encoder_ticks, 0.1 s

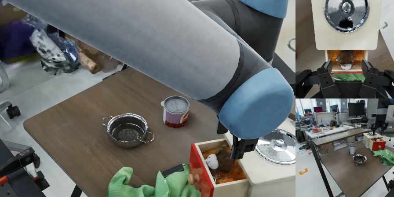R joints -202 -55 95 -130 -90 5, 646 -114 155, 0 0 -100, -46 -89 0, 59. Camera 234 -366 634, 50 59 -64, 77 -64 0
-249,1418,3131,571,1025,2110,59

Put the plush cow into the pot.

-247,1422,3135,564,1025,2112,59
